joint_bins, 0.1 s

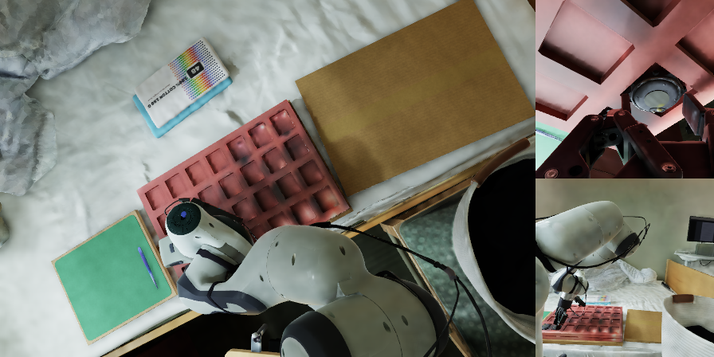R joints -15 60 48 -122 -46 143 -93, 363 -326 75, 14 35 -93, -93 38 0, 53. Camera -6 -457 1137, 20 -8 -98, -98 -2 -20

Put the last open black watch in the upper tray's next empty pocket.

128 128 128 128 128 128 128 152
